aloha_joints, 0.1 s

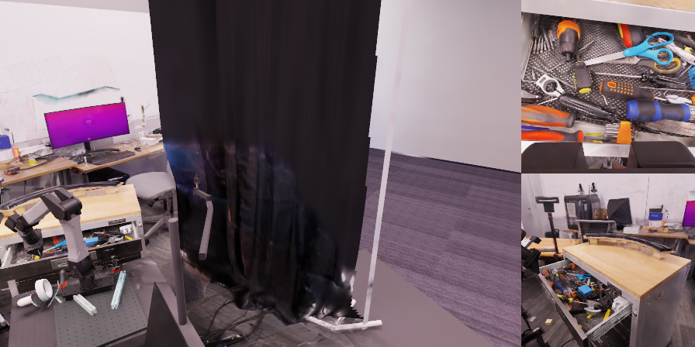R joints 48 92 57 -28 29 34, 270 208 -27, 62 -3 -78, 7 -99 10, 9. Camera -1443 -194 904, 86 -37 -35, -40 -92 0
[0.836, 1.602, 0.988, -0.491, 0.508, 0.602, 0.13]

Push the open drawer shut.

[0.871, 1.498, 0.929, -0.511, 0.375, 0.589, 0.01]
